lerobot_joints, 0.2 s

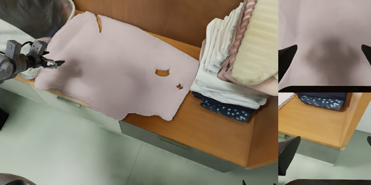R joints -118 71 73 137 25 -30 -33, 307 -336 195, 80 20 -56, 27 -96 3, 98. L joints 134 7 -66 -73 -88 3 23, 531 591 127, 72 -18 -67, -20 -98 5, 98. Camera 117 15 989, 40 16 -90, 37 -93 0
{"right_j1.pos": -118.4, "right_j2.pos": 71.0, "right_j3.pos": 72.6, "right_j4.pos": 137.0, "right_j5.pos": 24.8, "right_j6.pos": -29.6, "right_j7.pos": -32.7, "right_grip.pos": 100, "left_j1.pos": 134.2, "left_j2.pos": 7.3, "left_j3.pos": -66.3, "left_j4.pos": -73.2, "left_j5.pos": -87.7, "left_j6.pos": 2.6, "left_j7.pos": 22.9, "left_grip.pos": 100}

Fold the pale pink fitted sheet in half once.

{"right_j1.pos": -118.4, "right_j2.pos": 71.0, "right_j3.pos": 72.6, "right_j4.pos": 137.0, "right_j5.pos": 24.8, "right_j6.pos": -29.6, "right_j7.pos": -32.7, "right_grip.pos": 100, "left_j1.pos": 135.7, "left_j2.pos": 17.1, "left_j3.pos": -63.7, "left_j4.pos": -65.7, "left_j5.pos": -95.3, "left_j6.pos": 0.8, "left_j7.pos": 18.9, "left_grip.pos": 100}
